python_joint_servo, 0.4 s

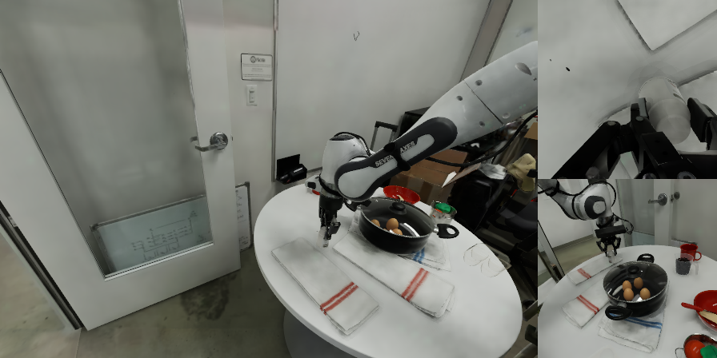R joints 13 72 2 -68 0 138 -47, 697 188 87, -3 2 -100, -88 48 3, 37. Camera 346 692 602, 71 -52 -47, -58 -81 2
arm.servo_j([0.232, 1.251, 0.031, -1.180, -0.001, 2.415, -0.827])
arm.gripper.move(0.037)

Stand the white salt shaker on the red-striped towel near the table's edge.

arm.servo_j([0.351, 1.215, 0.008, -1.244, -0.008, 2.467, -0.683])
arm.gripper.move(0.000)
